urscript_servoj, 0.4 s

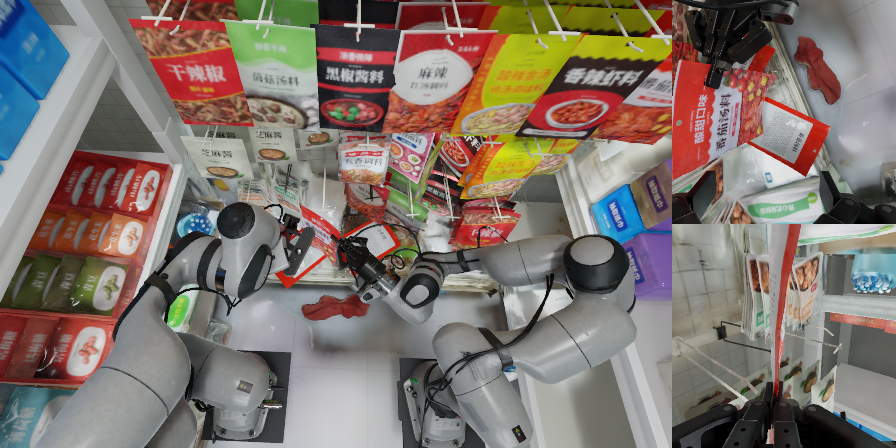R joints -63 63 57 -158 117 117 -35, 393 34 336, 60 77 20, -79 61 3, 4. L joints -17 -51 -3 -170 -5 136 99, 327 161 411, 27 -13 -95, -87 40 -30, 90. Camera -37 23 1277, 45 1 -89, 4 -100 1
servoj([-1.0959, 1.1023, 0.9936, -2.7522, 2.0399, 2.0424, -0.6145]) # right
rq_move(244) # right
servoj([-0.2964, -0.8914, -0.0485, -2.9689, -0.0861, 2.3804, 1.7220]) # left
rq_move(0) # left

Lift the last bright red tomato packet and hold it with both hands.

servoj([-1.1508, 1.0946, 0.9656, -2.8126, 1.9577, 1.9997, -0.6484]) # right
rq_move(255) # right
